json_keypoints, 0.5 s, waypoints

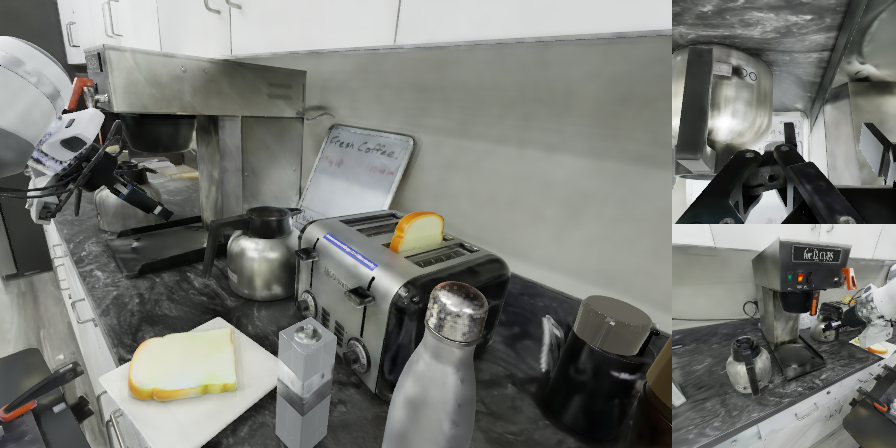R 396 180 153, 73 -10 -68, 13 99 0, 52. Camera 123 -470 387, 74 57 -35, 63 -77 9
{"arm": {"points": [308.6, 191.9, 234.3, 391.6, 144.3, 153.4, 401.0, 216.1, 153.1]}}

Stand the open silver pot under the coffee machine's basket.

{"arm": {"points": [326.3, 91.4, 245.3, 410.1, 37.3, 169.4, 424.5, 108.4, 169.2]}}
